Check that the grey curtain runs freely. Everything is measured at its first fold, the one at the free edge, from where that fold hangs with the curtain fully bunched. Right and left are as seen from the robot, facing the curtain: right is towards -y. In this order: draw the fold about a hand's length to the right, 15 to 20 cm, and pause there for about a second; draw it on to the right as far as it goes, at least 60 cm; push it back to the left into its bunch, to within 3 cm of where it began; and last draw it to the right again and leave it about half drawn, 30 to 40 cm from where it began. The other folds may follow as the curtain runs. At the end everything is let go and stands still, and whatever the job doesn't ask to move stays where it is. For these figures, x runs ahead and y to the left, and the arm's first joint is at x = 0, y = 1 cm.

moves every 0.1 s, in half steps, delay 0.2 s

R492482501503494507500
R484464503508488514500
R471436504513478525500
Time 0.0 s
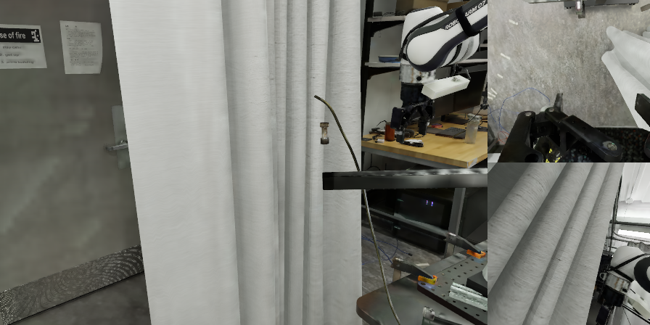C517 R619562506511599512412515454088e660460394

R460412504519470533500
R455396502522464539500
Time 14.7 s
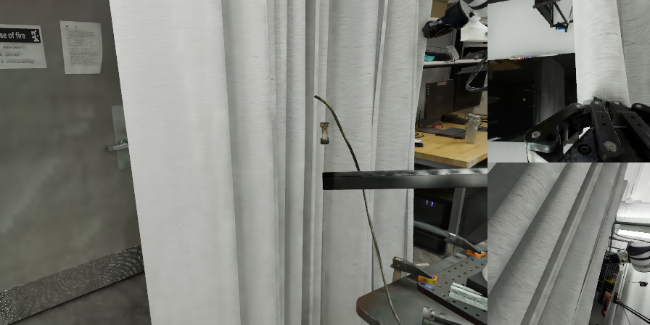C517 R648492578458550576412498452006e686464414

R590498594502524495495
R592498593502524495495
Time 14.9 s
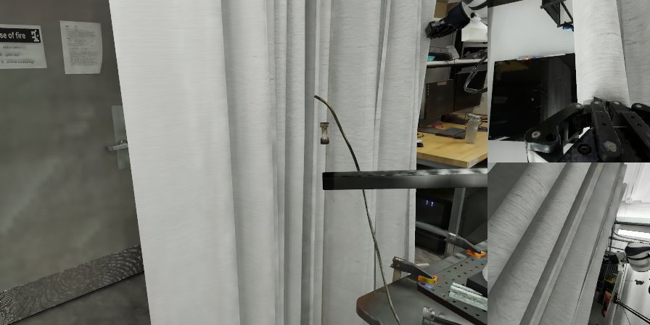C517 R653492583461550577410498456006e685463418

R593498590500524496495
R593498590500524496495
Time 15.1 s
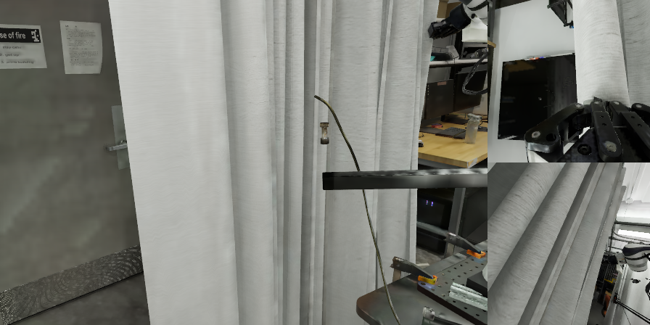C517 R659492589465550579408498461006e683462423

R592498588500524496495
R591498586501524493495
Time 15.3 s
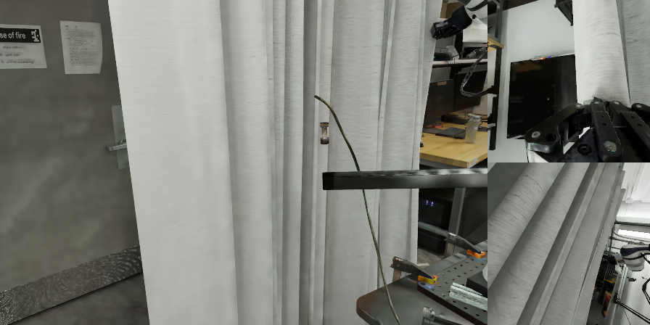C517 R665492594468549581406497465006e682462428

R589498583501524493495
R590498578501524493495
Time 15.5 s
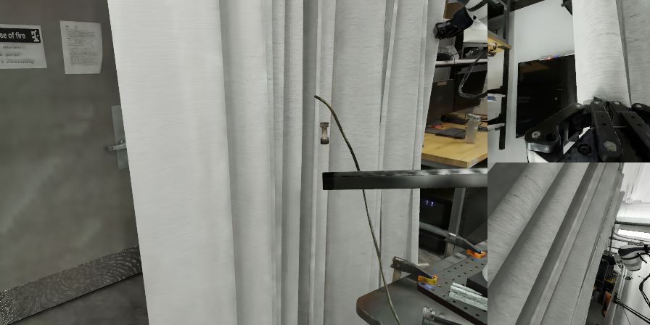C517 R671492600472549582405497469006e680462433

R588498575499524494495
R589498572499524494495
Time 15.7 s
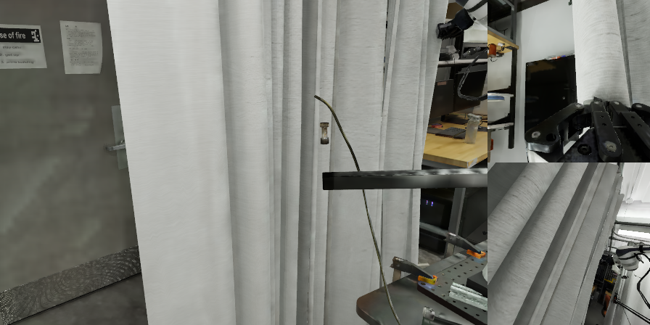C517 R675492604474549583404497472006e679462437

R567498551499518494495
R562498545499518494495
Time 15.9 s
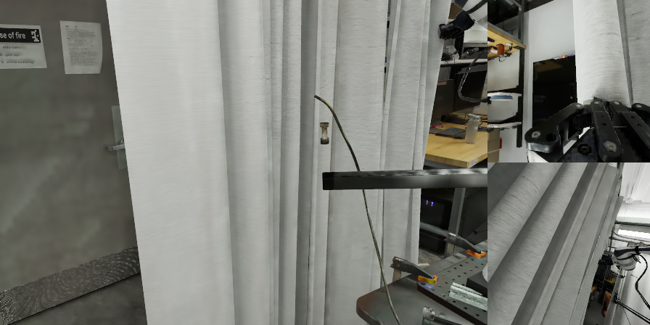C517 R682492611479549585403497478006e678464443

R557498540499516494495
R557498540499516494495
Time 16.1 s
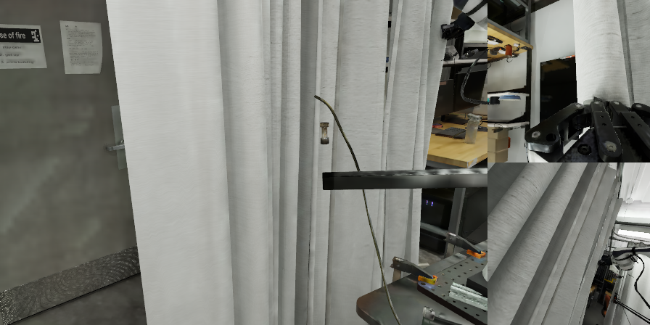C517 R684492614482549585402498480006e678464446

R545498532500512496495
R542498530501510497495
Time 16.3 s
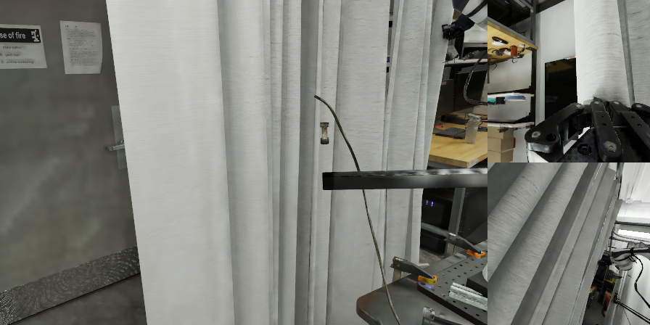C517 R688492617486550585401499484006e677465449

R536498528501508497495
R536498528501508497495
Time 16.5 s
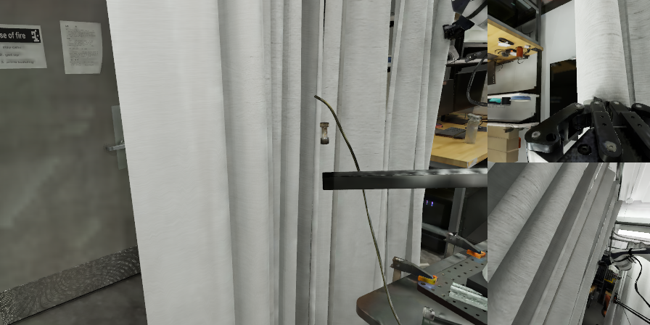C517 R690492618488550586401499486006e677466451

R534498527501508497495
R531498526501506497495
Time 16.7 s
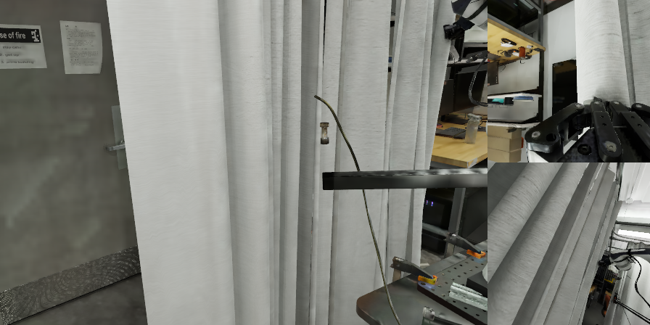C517 R692492620489550586401499488006e678467452

R530498524
R528498525501506497495
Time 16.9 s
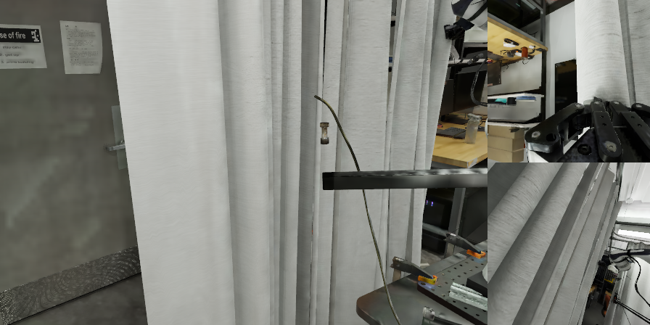C517 R694492621490550586401499489006e678467453

R528498523
R524498520
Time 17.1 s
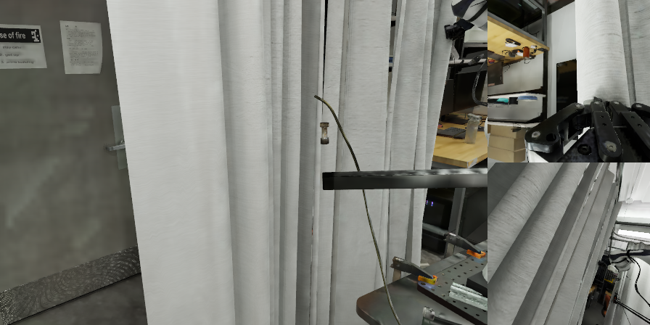C517 R694492622491550586401499490006e678468454

R520498515
R516498511
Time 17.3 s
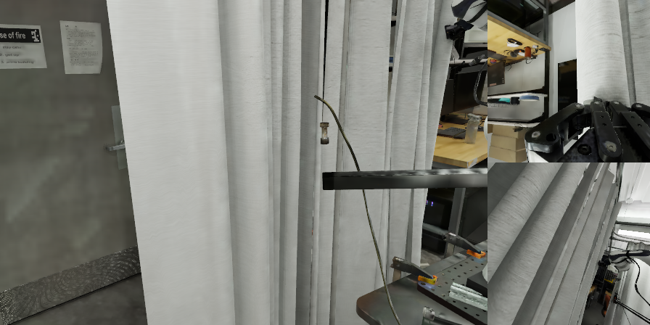C517 R695492623492550586400499491006e678468455

R515498509
R515498509
